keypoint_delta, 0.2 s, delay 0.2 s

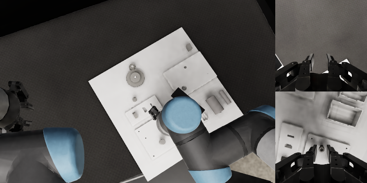R 86 789 54, -2 100 -2, 75 0 -67, 23. L -273 608 69, 0 100 0, 6 0 100, 28. Camera 833, 0 98 21, 100 0 0

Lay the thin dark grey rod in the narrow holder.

R508472504501500493501501508 L500500500500500495500500504
